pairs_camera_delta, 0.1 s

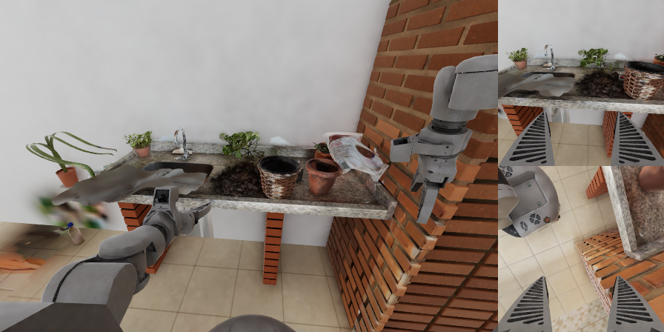R 491 109 584, 18 82 54, 43 -56 71, 119. L -193 130 660, 2 -7 100, 100 0 -2, 119. Base. Camera 608, 1 -89 -46

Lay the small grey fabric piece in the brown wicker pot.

R: position x=+0 y=+0 z=+0 grip=-1 | L: position x=+0 y=+0 z=+0 grip=-1 | base forward=+10 left=+3 turn_left=+0.2
